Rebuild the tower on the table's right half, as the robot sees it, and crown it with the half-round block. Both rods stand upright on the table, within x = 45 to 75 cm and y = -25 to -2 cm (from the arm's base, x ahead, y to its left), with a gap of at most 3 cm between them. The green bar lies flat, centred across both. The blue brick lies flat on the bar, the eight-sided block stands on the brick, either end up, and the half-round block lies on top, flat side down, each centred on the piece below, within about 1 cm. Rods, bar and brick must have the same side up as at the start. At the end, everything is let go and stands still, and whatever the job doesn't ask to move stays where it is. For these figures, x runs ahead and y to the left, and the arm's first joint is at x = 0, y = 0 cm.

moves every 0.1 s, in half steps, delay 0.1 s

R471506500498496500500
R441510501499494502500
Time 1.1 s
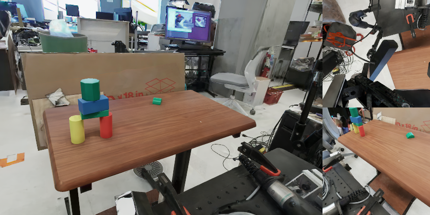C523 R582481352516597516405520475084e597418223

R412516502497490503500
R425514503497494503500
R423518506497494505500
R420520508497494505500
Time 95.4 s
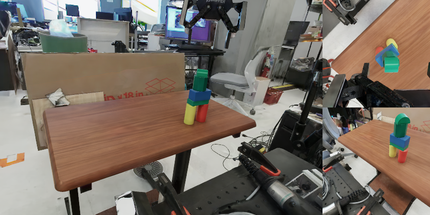C523 R529517382500600498401501516084e576402283

R500494500
hold
R499502504
R499504504
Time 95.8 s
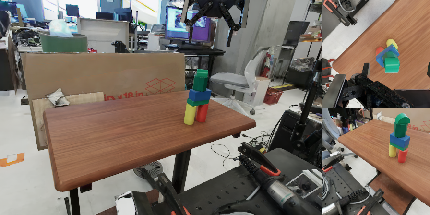C523 R530516381500600499401500516084e577402282

R501504504
R501504504
R499502504
R499502504
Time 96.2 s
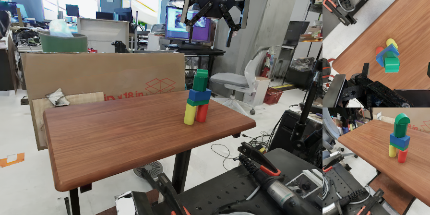C523 R530516381500600499401500516084e577402282

hold
hold
hold
hold
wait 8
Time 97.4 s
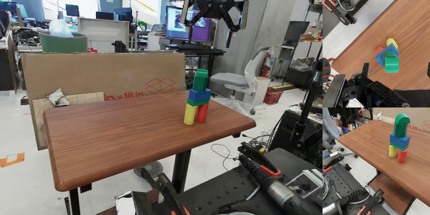C523 R530516381500600499401500516084e577402282

hold
hold
hold
hold
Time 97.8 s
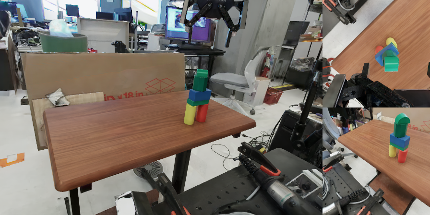C523 R529516382500600500401500516084e577402282

hold
hold
hold
hold
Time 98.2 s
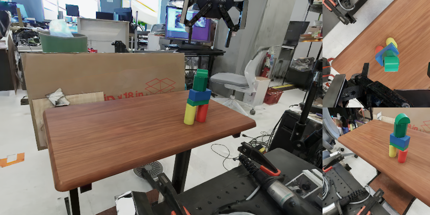C523 R529516382500600500401500516084e577402282

hold
hold
hold
hold
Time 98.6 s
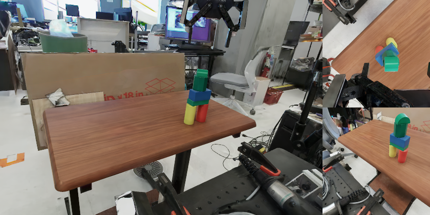C523 R529516382500600500401500516084e577402282

done
